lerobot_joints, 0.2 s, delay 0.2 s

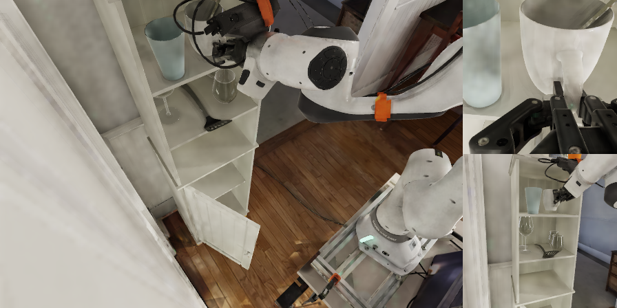R joints 29 -23 1 -124 -62 146 -107, 567 239 936, 90 -4 -43, -4 -100 1, 16. Camera 79 605 1396, 41 -34 -85, -63 -77 0
{"j1.pos": 29.0, "j2.pos": -23.1, "j3.pos": 0.6, "j4.pos": -123.8, "j5.pos": -62.4, "j6.pos": 146.3, "j7.pos": -107.2, "grip.pos": 18}

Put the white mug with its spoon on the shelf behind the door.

{"j1.pos": 31.6, "j2.pos": -34.0, "j3.pos": 4.0, "j4.pos": -132.4, "j5.pos": -60.5, "j6.pos": 140.1, "j7.pos": -105.4, "grip.pos": 0}
